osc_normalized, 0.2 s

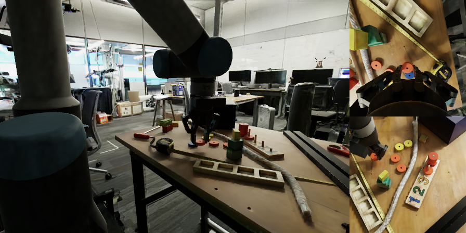R 431 86 45, 4 8 -100, -89 46 0, 33. Camera -1 -319 250, 61 76 -21, 78 -63 -2

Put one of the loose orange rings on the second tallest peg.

[0.000, 0.000, 0.000, 0.000, 0.000, 0.000, 0.99]
